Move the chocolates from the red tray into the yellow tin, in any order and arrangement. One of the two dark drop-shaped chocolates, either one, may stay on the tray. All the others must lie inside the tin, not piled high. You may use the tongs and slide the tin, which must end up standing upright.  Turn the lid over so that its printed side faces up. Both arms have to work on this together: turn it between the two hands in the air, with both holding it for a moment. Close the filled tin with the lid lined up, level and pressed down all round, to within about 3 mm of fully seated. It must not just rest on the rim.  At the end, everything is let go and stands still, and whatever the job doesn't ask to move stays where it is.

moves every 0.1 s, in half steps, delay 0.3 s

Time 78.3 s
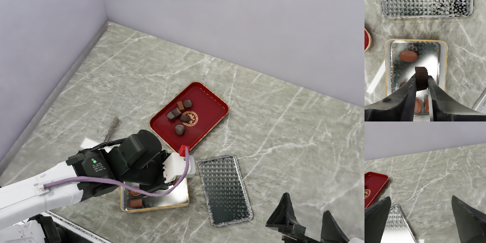C567 R565637263537500593591519464089 L489670276565576497512487402018

L503492488499508494490
L506488489501508493490
L506486489501508493490
L506486489500508491490
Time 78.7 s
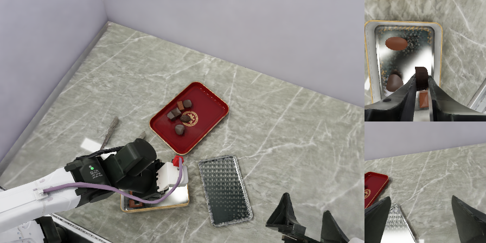C567 R565637263537500593591519464089 L485675272561579494511484402018

L506486489501508493490
L505488491501506493490
L502488495504504494490
L501490497502502495490
L500492500
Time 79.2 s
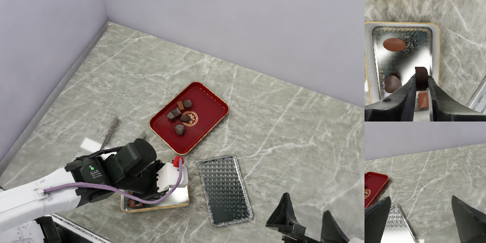C567 R565637263537500593591519464089 L486675272562578492509483402018

L501496502
hold
hold
L496526500495500509490
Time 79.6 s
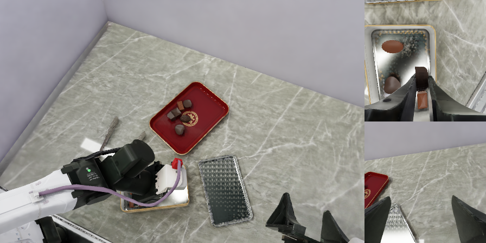C567 R565637263537500593591519464089 L486674271564576491507483402018

L494550496491500518490
L489574494485500525490
L482590491481500531490
L482580491484500527490
L482566491487500524490
L486550493491500518490
